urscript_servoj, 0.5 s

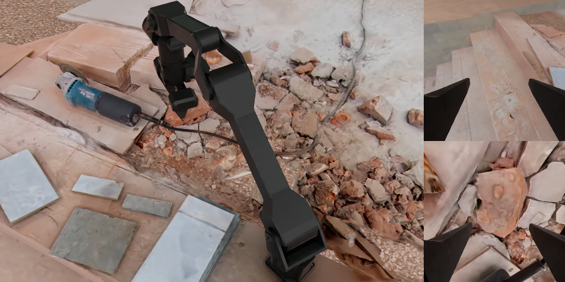R joints -15 149 132 -75 0 98, 473 -425 -13, -4 1 -100, -92 39 4, 85. L joints 1 70 75 -43 -1 0, 357 311 282, 78 2 -63, 2 -100 -1, 86. Camera -123 -7 696, 48 -43 -77, -67 -74 0
servoj([-0.2559, 2.6055, 2.2966, -1.3034, -0.0003, 1.7189]) # right
rq_move(3) # right
servoj([0.0099, 1.2227, 1.3059, -0.7564, -0.0149, 0.0009]) # left
rq_move(0) # left

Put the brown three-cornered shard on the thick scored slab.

servoj([-0.2550, 2.6310, 2.2418, -1.2262, -0.0018, 1.7182]) # right
rq_move(126) # right
